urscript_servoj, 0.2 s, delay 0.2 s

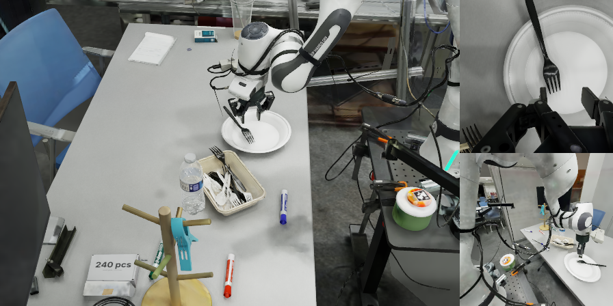R joints -2 27 -5 -120 -16 147 -101, 581 -96 96, 1 -20 -98, -95 -30 5, 48. Camera 579 1131 1071, 4 -74 -68, -100 -6 0
servoj([-0.0312, 0.4634, -0.0870, -2.1002, -0.2706, 2.5718, -1.7642])
rq_move(117)

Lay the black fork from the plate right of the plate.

servoj([-0.0837, 0.4200, -0.0564, -2.1728, -0.2900, 2.6781, -1.9127])
rq_move(107)
